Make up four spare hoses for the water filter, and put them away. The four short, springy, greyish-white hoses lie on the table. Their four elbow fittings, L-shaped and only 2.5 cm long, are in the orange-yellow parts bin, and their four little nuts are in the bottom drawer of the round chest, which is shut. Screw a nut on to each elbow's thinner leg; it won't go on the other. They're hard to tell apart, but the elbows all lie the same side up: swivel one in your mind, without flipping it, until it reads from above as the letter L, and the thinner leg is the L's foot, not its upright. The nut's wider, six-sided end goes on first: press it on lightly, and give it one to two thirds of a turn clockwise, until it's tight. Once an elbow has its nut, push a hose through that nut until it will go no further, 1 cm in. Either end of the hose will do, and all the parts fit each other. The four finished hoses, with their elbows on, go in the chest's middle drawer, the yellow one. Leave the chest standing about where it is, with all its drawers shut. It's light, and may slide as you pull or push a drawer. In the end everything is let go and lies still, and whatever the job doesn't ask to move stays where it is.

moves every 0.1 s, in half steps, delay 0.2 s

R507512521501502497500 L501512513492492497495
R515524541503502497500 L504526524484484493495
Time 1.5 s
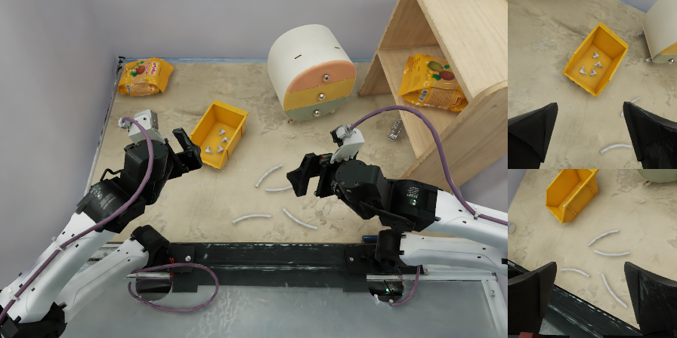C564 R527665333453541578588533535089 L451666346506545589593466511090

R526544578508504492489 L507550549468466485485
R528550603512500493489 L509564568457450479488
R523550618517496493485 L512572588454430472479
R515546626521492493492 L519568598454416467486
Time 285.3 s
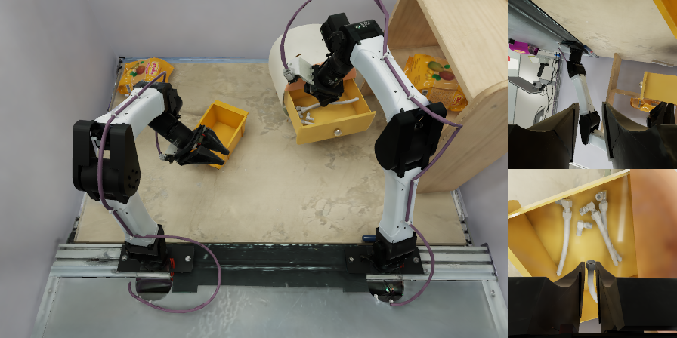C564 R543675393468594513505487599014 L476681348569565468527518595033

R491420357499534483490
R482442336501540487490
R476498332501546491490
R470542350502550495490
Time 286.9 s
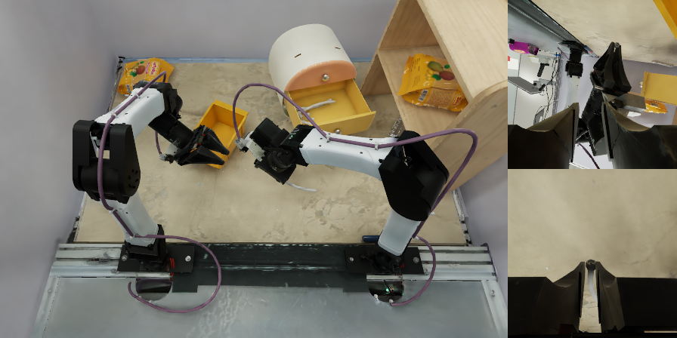C564 R513712349480594527556489582014 L476681348569565468527518595033

R504530500502504495490
R506526500502504495490
R510520498502504495490
R510516498504504494490
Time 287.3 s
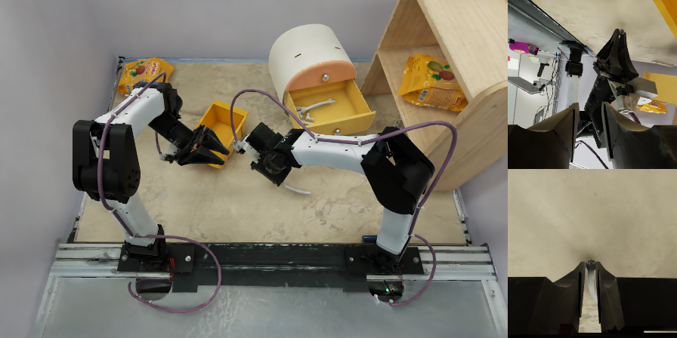C564 R511716350480594526557489582014 L476681348569565468527518595033

R510510498505502496490
R510508498505502496490
R509508496505502496490
R511508495505502496490
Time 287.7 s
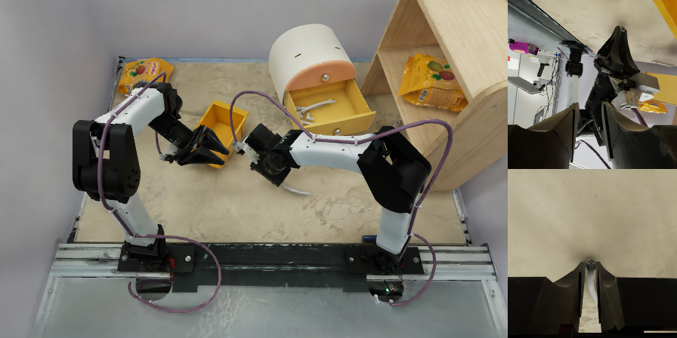C564 R511717351481595526557489582014 L476681348569565468527518595033

R511508495
R507502497
R500496500
R498494501
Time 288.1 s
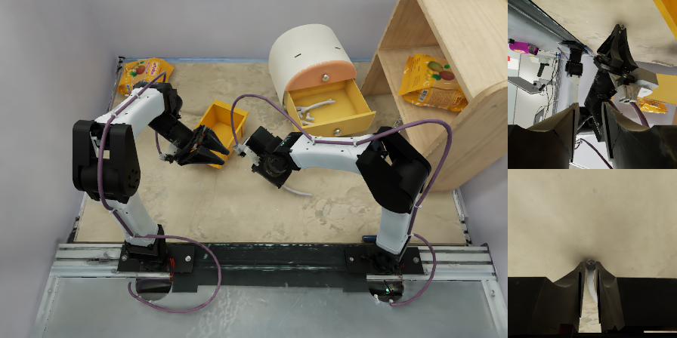C564 R513719350483595527557487581014 L476681348569565468527518595033

R498494501
R498496501
R498494501
R500494500
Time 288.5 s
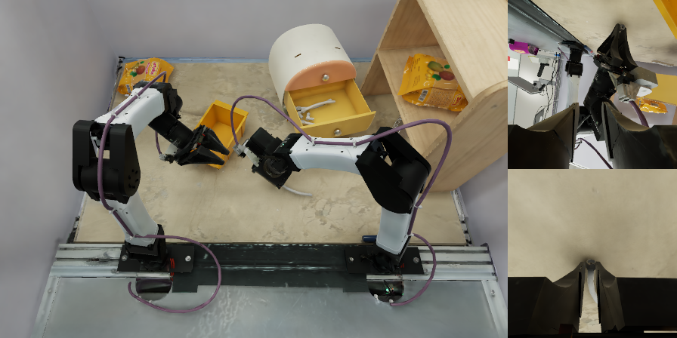C564 R513719350483594528557486581014 L476681348569565468527518595033

R500496500
R498496501
R498496501
R500496500
R500496500498500501515
R500496500498500501515
R498496501498500501514
R500498500
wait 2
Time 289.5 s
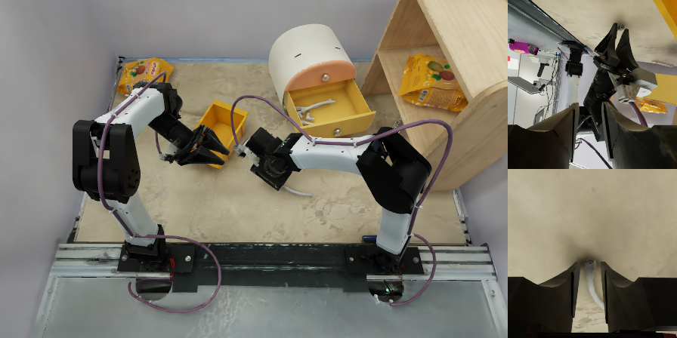C564 R513719350483594528557486581028 L476681348569565468527518595033

R497498499
hold
R497498499
R497482499502500504500
R496468502504500505500
R501440502508498508500
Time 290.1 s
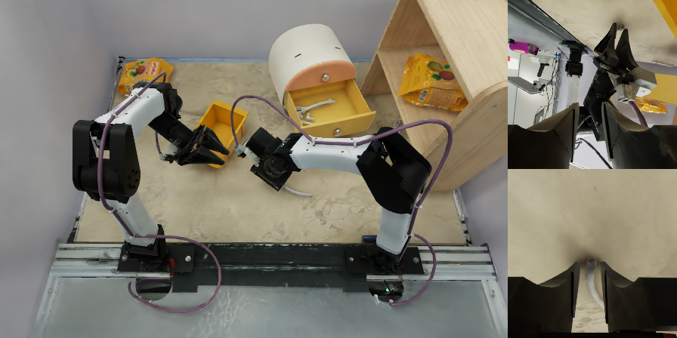C564 R513719349483595527557487581028 L476681348569565468527518595033

R506420504511498511500
R530392505507492506500
R554372506504484498500
R577360509498476490500
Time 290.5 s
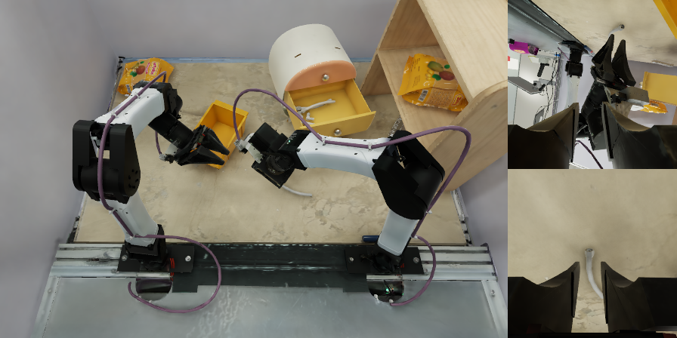C564 R513708349478592531558487581028 L476681348569565468527518595033

R593358509497472486500
R602364510492466482500
R607374508489462479500
R605388528486454477500
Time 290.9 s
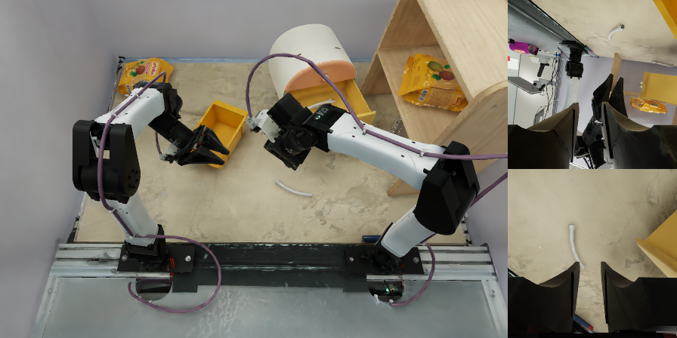C564 R524683354474591532552485584028 L476681348569565468527518595033

R603400546487448479500
R584442582486440482496
R561492611483436481500
R527550623482434483495
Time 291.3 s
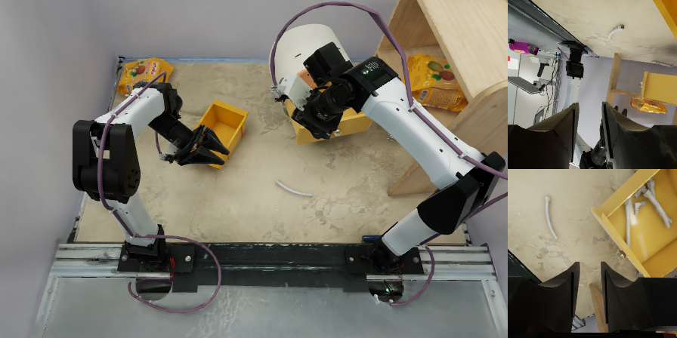C564 R539659364473591531538480590027 L476681348569565468527518595033

R504584624483436490500
R487594590484446498500
R479588565488456503500
R477582540490466506500
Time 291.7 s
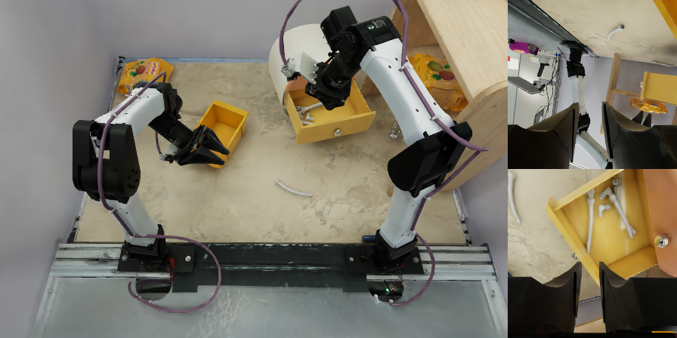C564 R544667384473595518514485598023 L476681348569565468527518595033

R473580535491470510500
R476582531493478509500
R483590527492486506500
R487590521491490504500
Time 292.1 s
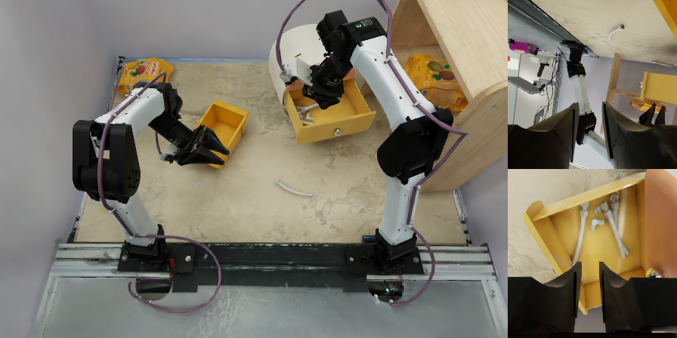C564 R541674388468594512501488599023 L476681348569565468527518595033

R487582521493492503500
R490566517494494502500
R493554514494496502500
R495546509494496502500
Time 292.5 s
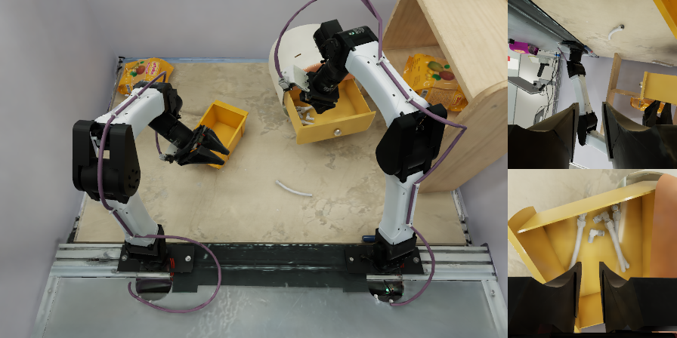C564 R540681390467594510499489599023 L476681348569565468527518595033

R496542506492496501500
R497540503492496501500
R497538503492496501500
R497536503492498501500
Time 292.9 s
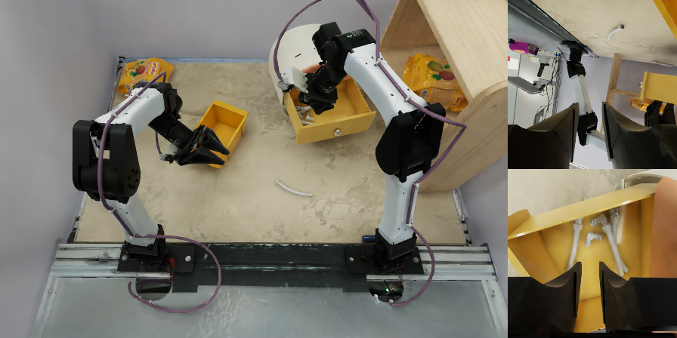C564 R540683391467594510499489599023 L476681348569565468527518595033

R498528501494498500500
R497514499
hold
R499494498
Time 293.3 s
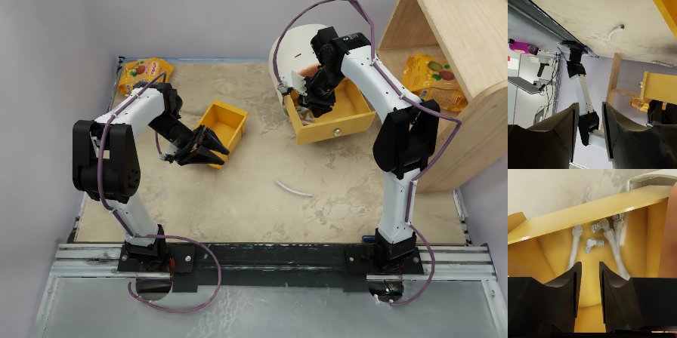C564 R540688391467594506498492600023 L476681348569565468527518595033

R499494498
R499496498
R502496499
R502496499
R500496500
R502496499
R500496500
R500496500
R500500500500506500500
R497504499498512501500
R496508500497518503500
R494510500495522504500
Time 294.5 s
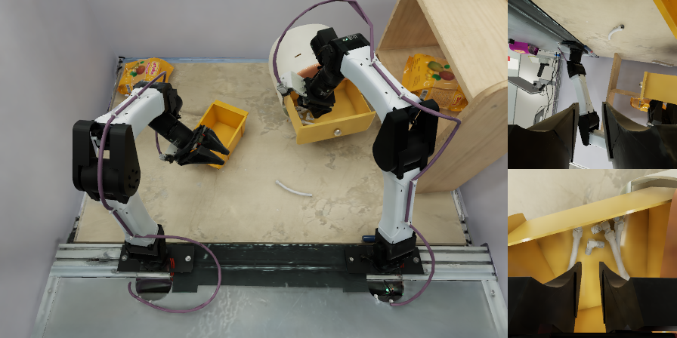C564 R540688391466594506498493600023 L476681348569565468527518595033

R493510503496524506500
R491508504496526506500
R493512503496522506500
R493514503498518505500
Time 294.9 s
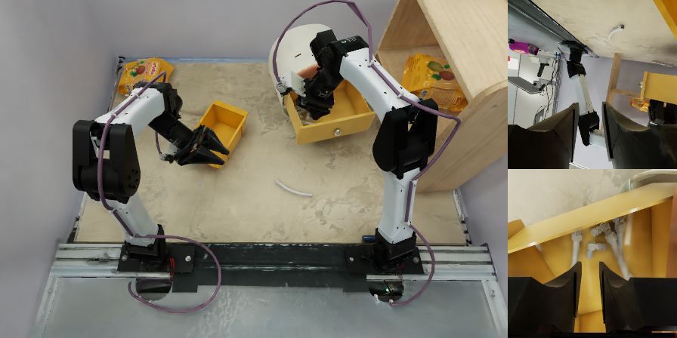C564 R539690391466594507506495600023 L476681348569565468527518595033

R494514502500514504500
R494514502499510503500
R495508504502508504500
R494502507503506503500
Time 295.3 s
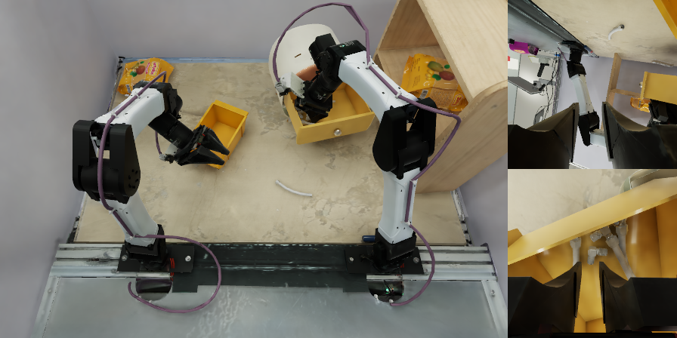C564 R539693390466594507512497599023 L476681348569565468527518595033

R495504504503506501500
R496500502
R496498502
R496498502
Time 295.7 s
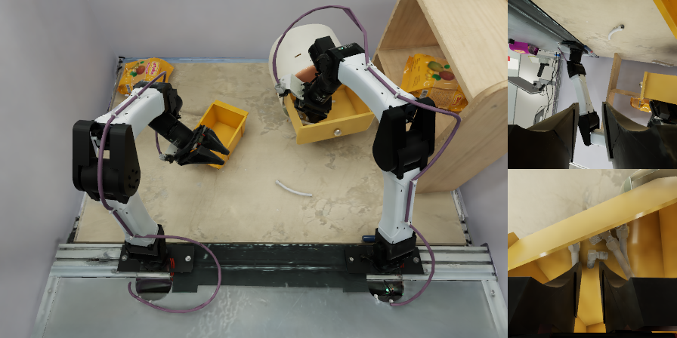C564 R539694391465594507513497599023 L476681348569565468527518595033

R496498502
R496498502
R498500501501504502492
R499502503501502502492
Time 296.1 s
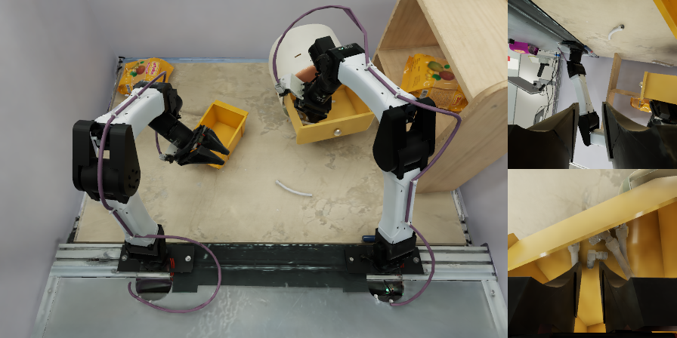C564 R539694391465593508514497599023 L476681348569565468527518595033

R499502503500500500489
R499500503502500499494
hold
hold
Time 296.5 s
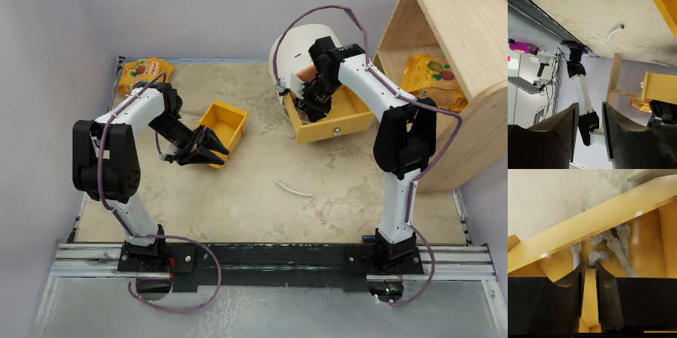C564 R538694391464593509515496599009 L476681348569565468527518595033

hold
hold
R502500499500500500491
R502500499500500500491
R502500499499500498493
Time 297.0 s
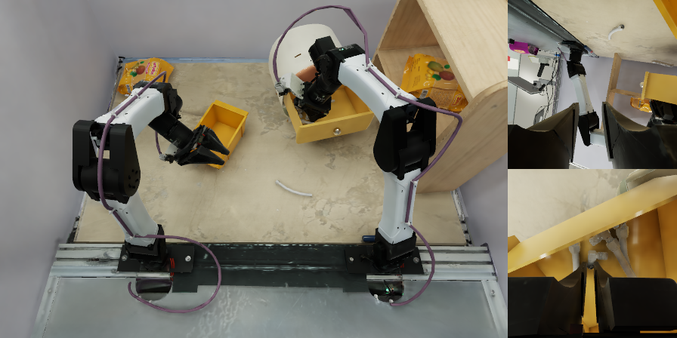C564 R538694391464593509515496599008 L476681348569565468527518595033

R500500500499498498493
R502500499499498498493
R504494500
R507486501
R506478500500496500493
R506470500
R507462501504494498493
R508454503506494498493
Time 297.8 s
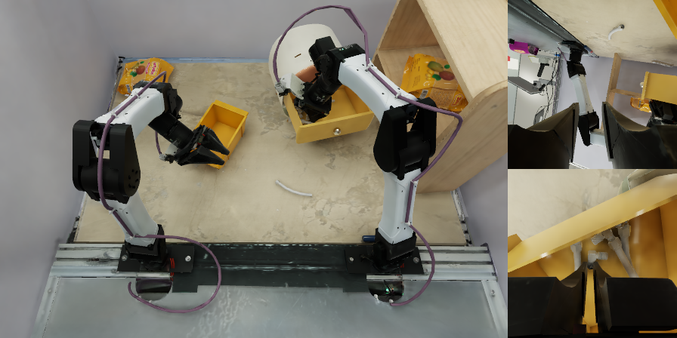C564 R539694390465593508515497599008 L476681348569565468527518595033

R509450501506494498493
R511442500507494497493
R509450501506494498493
R508460499506494498493
